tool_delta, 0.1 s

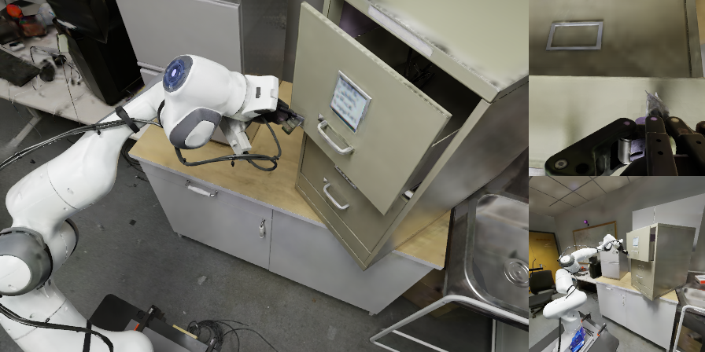R 90 618 578, 69 65 30, -44 5 90, 0. Camera 1104, 1 83 56, 100 -1 0

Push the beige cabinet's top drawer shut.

R471506522495499503501
